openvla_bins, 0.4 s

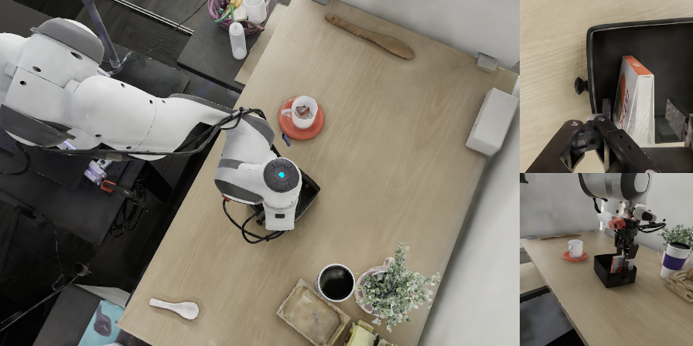R 49 85 1221, 2 24 97, 72 -68 15, 59. Camera 1292, -1 -26 -97

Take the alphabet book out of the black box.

128 128 128 127 129 128 168
